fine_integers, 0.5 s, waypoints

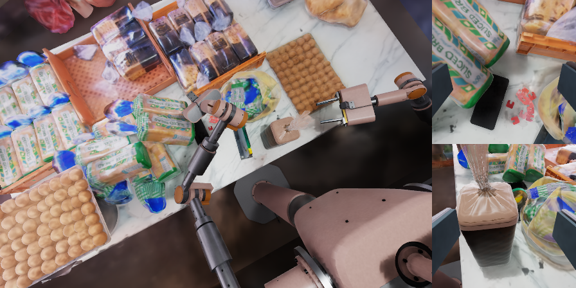R 379 -203 316, 30 86 -41, 94 -33 0, 70. L 660 241 295, 48 13 -87, 27 -96 0, 78. Camera 372 288 1048, 12 -7 -99, -46 -89 0
37860,-20306,31599,-18113,-12820,-11683,6998,66000,24133,29454,-29414,-4127,-7855,7800

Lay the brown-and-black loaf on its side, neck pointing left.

36745,-17355,34071,-16796,-13912,-11018,6841,67680,36542,28971,-27505,-8222,-8173,6662
